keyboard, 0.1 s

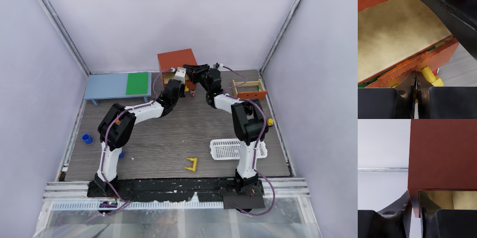R 31 686 707, -48 0 88, 0 100 0, 8. L 9 778 667, 30 24 92, 95 -2 -31, 3. Camera 929, -1 86 51, 100 1 0

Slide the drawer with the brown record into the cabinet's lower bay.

R> x8 L> a1 w2 x1
